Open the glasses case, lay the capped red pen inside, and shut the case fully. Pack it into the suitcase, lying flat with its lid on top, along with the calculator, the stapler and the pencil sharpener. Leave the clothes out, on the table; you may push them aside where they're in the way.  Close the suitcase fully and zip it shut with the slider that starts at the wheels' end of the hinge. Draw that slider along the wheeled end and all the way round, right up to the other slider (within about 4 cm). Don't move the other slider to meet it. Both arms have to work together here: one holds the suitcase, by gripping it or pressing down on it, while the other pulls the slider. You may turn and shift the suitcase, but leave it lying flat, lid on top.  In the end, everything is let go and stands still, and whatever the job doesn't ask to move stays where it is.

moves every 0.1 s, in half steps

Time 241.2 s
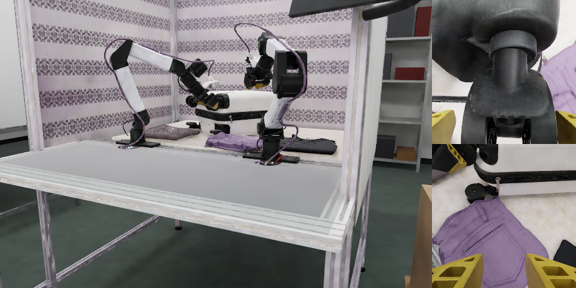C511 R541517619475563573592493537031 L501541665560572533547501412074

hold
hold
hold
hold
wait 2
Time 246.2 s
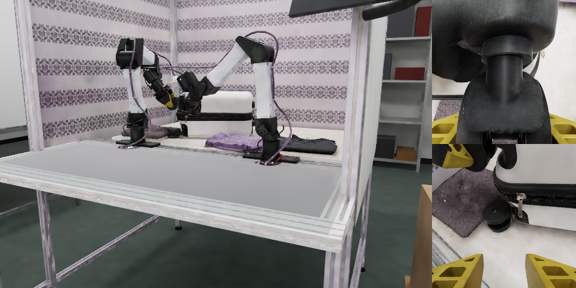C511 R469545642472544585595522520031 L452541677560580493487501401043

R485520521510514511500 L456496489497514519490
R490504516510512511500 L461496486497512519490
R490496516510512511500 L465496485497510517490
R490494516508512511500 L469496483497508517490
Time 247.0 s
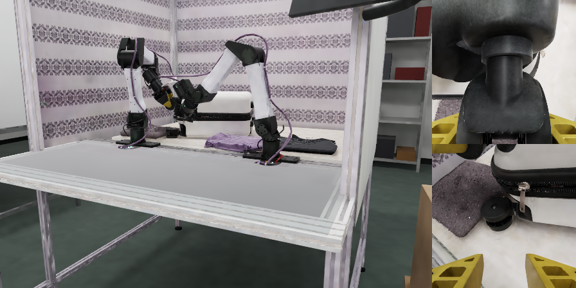C511 R465551644472542586595523520031 L451541678559581492485502401043

R495502517507510507500 L471496483497508517490
R498498514507510507500 L471496483497508517490
R502494512507510505500 L471496483497508517490
R506490511505510505500 L471496483497508517490
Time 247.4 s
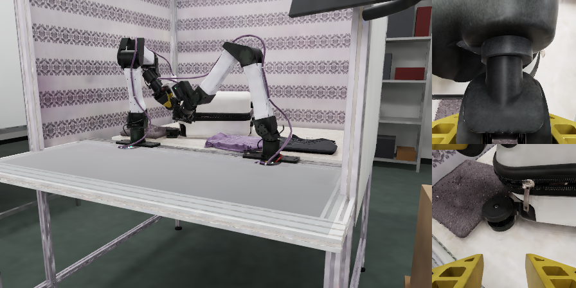C511 R464552645472541586595524520031 L451541678559581492485502401043

R506490511505510505500 L471496483497508517490
R508494509505510505500 L471496483497508517490
R510496509505510503500 L471496483497508517490
R510496509505510503500 L471496483497508517490
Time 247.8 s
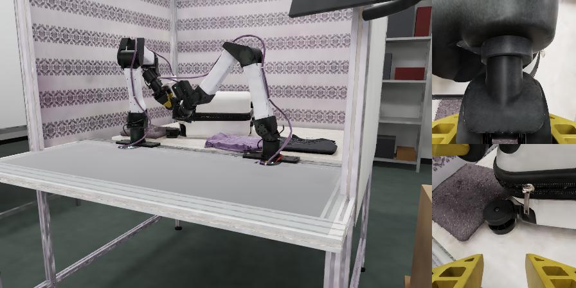C511 R464551646473540587595525518031 L451541678559581492485502401043

R507498507503508504500 L471496483497508517490
R505498503502506502500 L471496483497508517490
L471496483497508517490
L471496483497508517490
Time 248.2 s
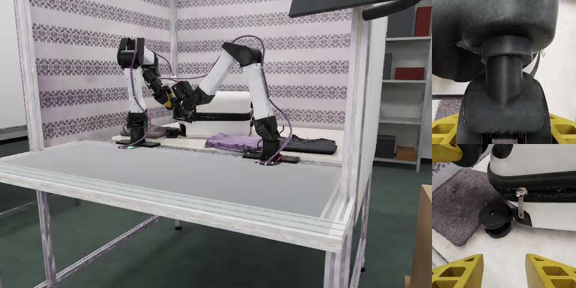C511 R465551646475539589595525515031 L451541678559581492485502401043

L471496483497508517490
L471496483497508517490
L471496483497508517490
R500504512500496500488 L471496483497508517490
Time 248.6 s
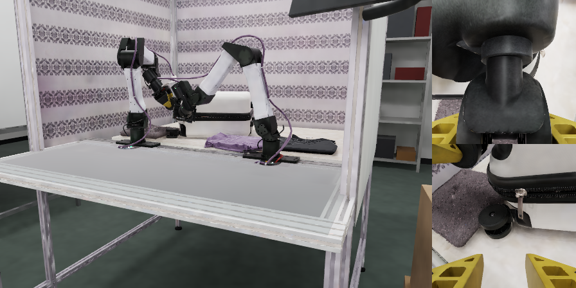C511 R465551646475539589595526515031 L451541678559581492485502401043

R502508526500494500488 L471496483497508517490
R504512536500492500493 L471496483497508517490
R505514544500490498500 L471496483497508517490
R503512544500488498500 L471496483497508517490
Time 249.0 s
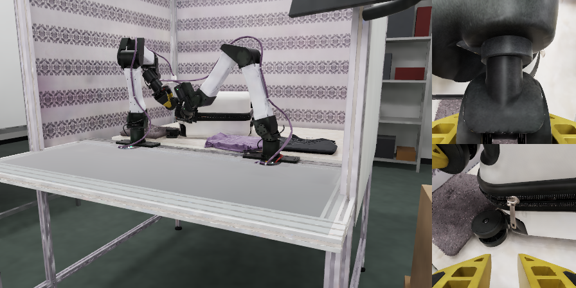C511 R467553652476538589595527514018 L451541678559581492485502401043

R499510541500486498500 L471496483497508517490
R494508537500484498500 L471496483497508517490
R492506536500484498500 L471496483497508517490
R490506524500486498500 L471496483497508517490
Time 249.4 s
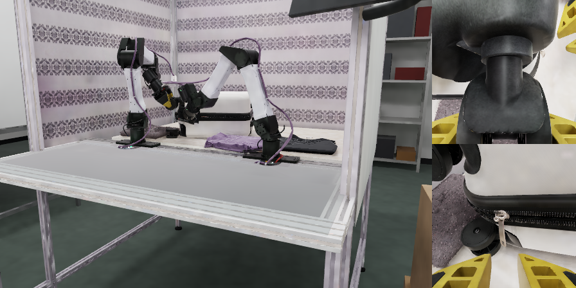C511 R468554657474538589595527516018 L451541678559581492485502401043

R487506520500486498500 L471496483497508517490
R485506517500486498500 L471496483497508517490
R485506519500488498500 L471496483497508517490
R488504516500490498500 L471496483497508517490
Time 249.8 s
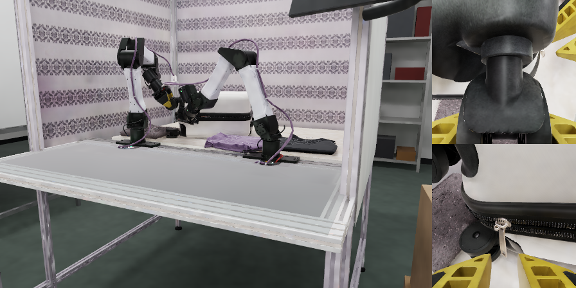C511 R467556660473539588595527518018 L451541678559581492485502401043

R490504514500490498500 L471496483497508517490
R490506514500490498500 L471496483497508517490
R488506516500490498500 L471496483497508517490
R488508516500490498500 L471496483497508517490
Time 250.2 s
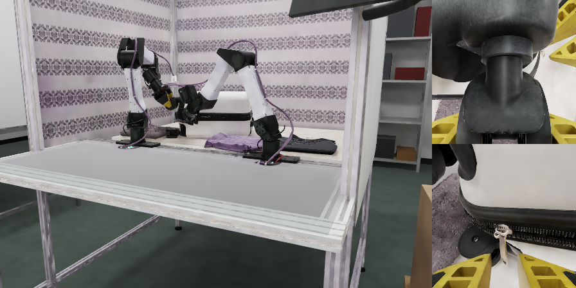C511 R466556663472539588595527518018 L451541678559581492485502401043

R491504510500490498500 L471496483497508517490
R493502505500490498500 L471496483497508517490
R494500503500492498500 L471496483497508517490
R494500503500492498500 L471496483497506517490
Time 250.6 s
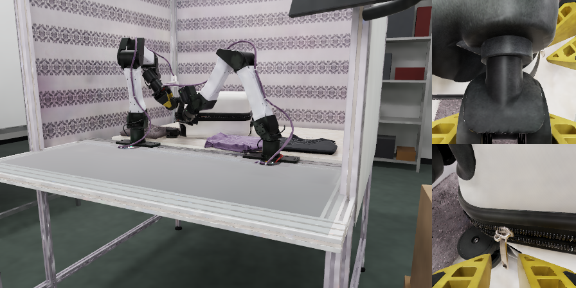C511 R466557663471539588594527519018 L451541678559581492485502401043

R494500503502492498500 L471496483497506517490
R494500503500492498500 L471496483497508517490
R496500503500494498500 L471496483497508517490
L471496483497508517490
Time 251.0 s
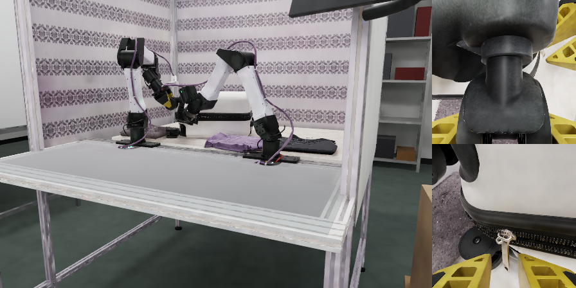C511 R465557664469539587594526521018 L451541678559581492485502401043

L471496483497508517490
L471496483497506517490
L471496483497506517490
L471496483497506517490
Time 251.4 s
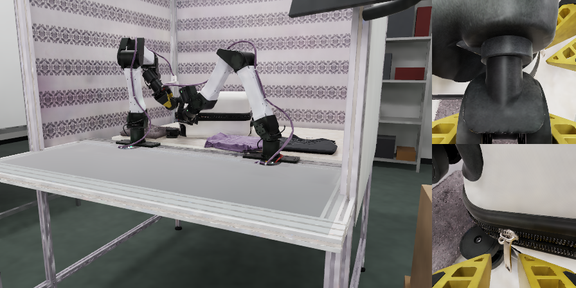C511 R465557664469539586594526522018 L451541678559581492485502401043

L471496483497506517490
R501504504 L471496483497508517490
R502510510 L471496483497506517490
R504510510 L471496483497506517490
R503508508 L471496483497506517490
L471496483497506517490
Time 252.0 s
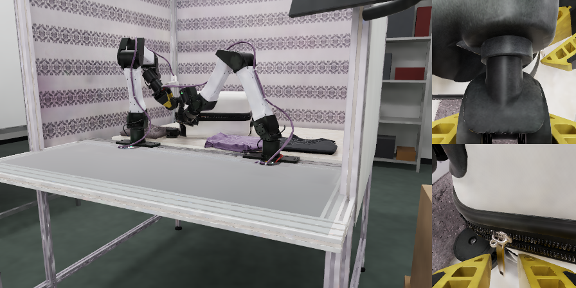C511 R466558665469540586594526522018 L451541678559581492485502401043

L471496483497506517490
L471496483497506517490
L471496483497508517490
L471496483497506517490
L471496483497506517490
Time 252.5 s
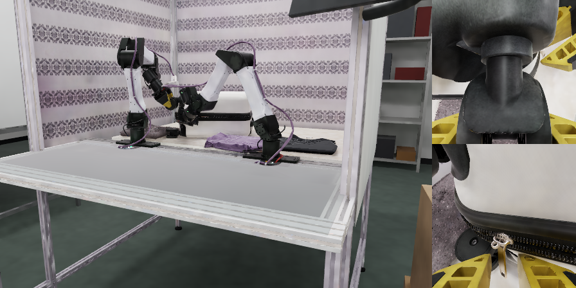C511 R465558665469539587594526522018 L451541678559581492485502401043

L471496483497506517490
L471496483497506517490
L471496483497506517490
L471496483497506517490
L471496483497506517490
L471496483497506517490
R500500498500500500482 L471496483497506517490
R500500498500500500482 L471496483497506517490
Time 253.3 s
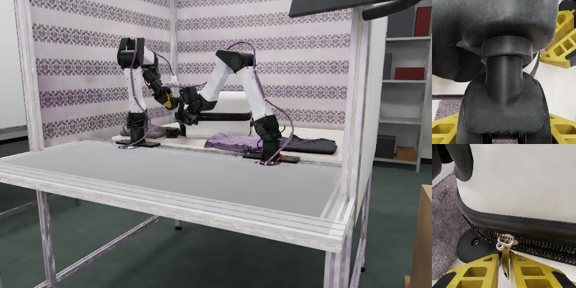C511 R465558665468539586594526522007 L451541678559581492485502401043

R502502500500500500494 L471496483497506517490
R502502500500500500495 L471496483497506517490
R502502500500500500495 L471496483497506517490
L471496483497506517490
L471496483497506517490
L471496483497506517490
L471496483497506517490
L471496483497506517490
L471496483497506517490
L471496483497506517490
L471496483497506517490
L471496483497506517490
L471496483497506517490
L471496483497506517490
L471496483497506517490
L471496483497506517490
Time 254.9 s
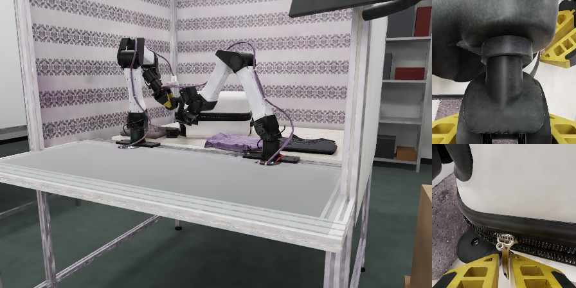C511 R465558665468539587594527523006 L451541678559581492485502401043

R510502496500498498495 L471496483497506517490
R517502495 L471496483497506517490
R527502491497496494495 L471496483497506517490
R539504490494494491495 L471496483497506517490
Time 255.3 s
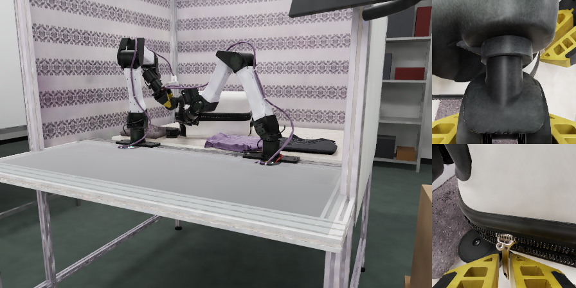C511 R465558665465537586593528526006 L451541678559581492485502401043

R555504487494494487495 L471496483497506517490
R566506483492494487495 L471496483497506517490
R574506484492498487495 L471496483497506517490
R578504483492500489495 L471496483497506517490
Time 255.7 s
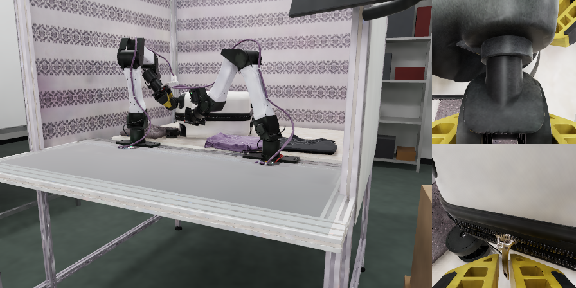C511 R473558664462539584592526530006 L451541678559581492485502401043

R582504482494502491495 L471496483497506517490
R585504484495504493495 L473496482497506517490
R585504484495504493495 L471496483497506517490
R585504484495504493495 L471496483497506517490
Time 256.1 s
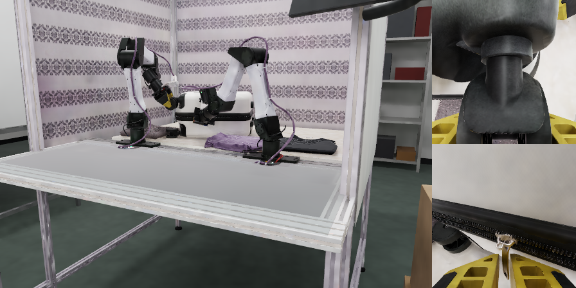C511 R483558662461539583592525531006 L451541678559581492485502401043

R587502486495506493495 L471496483497506517490
R587502486495506493495 L471496483497506517490
R587502486495508495495 L471496483497506517490
R589502485495508495495 L471496483497506517490
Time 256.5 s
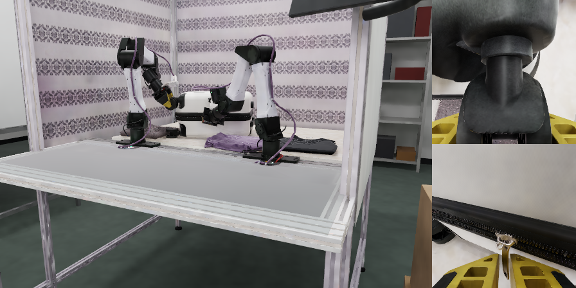C511 R493558661460540583592525532006 L451541678559581492485502401043

R589502487495508495495 L471496483497506517490
R589502487495508495495 L471496483497506517490
R589502487497508494495 L471496483497506517490
R591500489497510494495 L471496483497506517490
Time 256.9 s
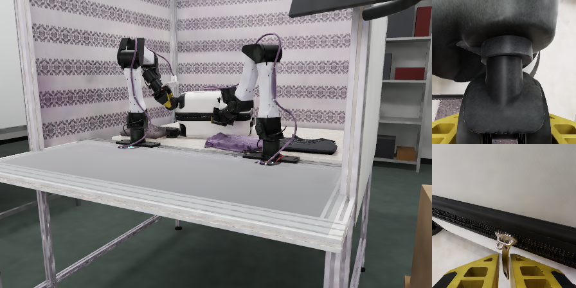C511 R504558659460540582591525533006 L451541678559581492485502401043

R591500489497510494495 L471496483497506517490
R591500489497510494495 L471496483497506517490
R591500489496506487495 L471496483497506517490
R590500491494504479495 L471496483497506517490
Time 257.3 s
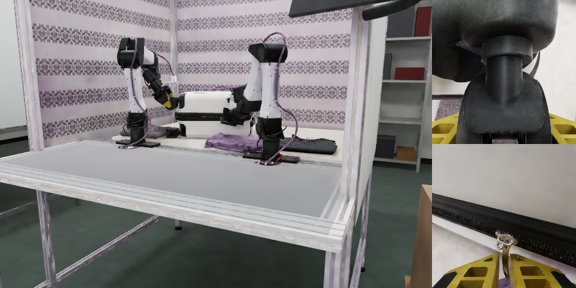C511 R515558657459541582591523534006 L451541678559581492485502401043

R586500492495498468495 L471496483497506517490
R582500493494492463495 L471496483497506517490
R582500493495486460495 L471496483497506517490
R580498493496480462495 L471496483497506517490
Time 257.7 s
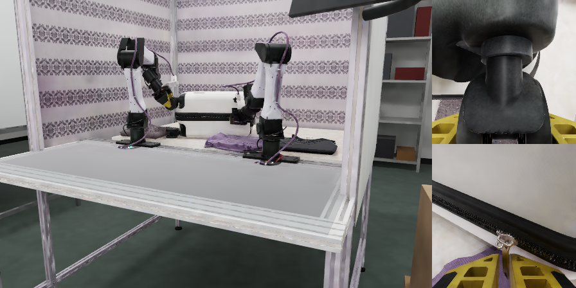C511 R525558656458547578590510542006 L451541678559581492485502401043

R576498496495472470495 L471496483497506517490
R577496497494466477495 L471496483497506517490
R578496507495470485495 L471496483497506517490
R578496518498474488495 L471496483497506517490
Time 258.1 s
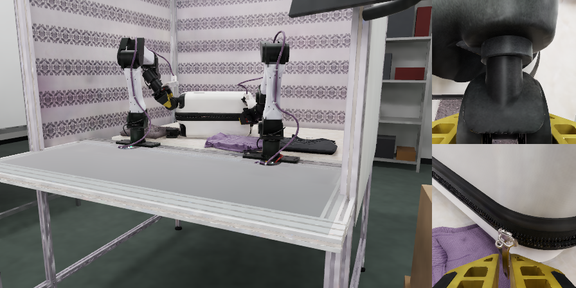C511 R534558654449551570582504557006 L451541678559581492485502401043

R570496533498478490495 L473496482497506517490
R568494544498480490495 L473496482497506517490
R555494552500478488495 L473496482497508517490
R543494554502474488495 L473496482496508515490
